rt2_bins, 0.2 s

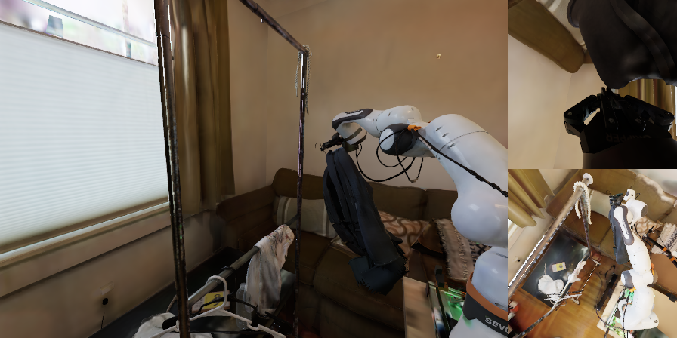R 617 -721 717, 78 -36 -51, 35 93 -12, 5. Camera 226 615 817, 56 -81 -17, -82 -57 0

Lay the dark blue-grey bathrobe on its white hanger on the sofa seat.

0 125 118 109 133 129 112 254
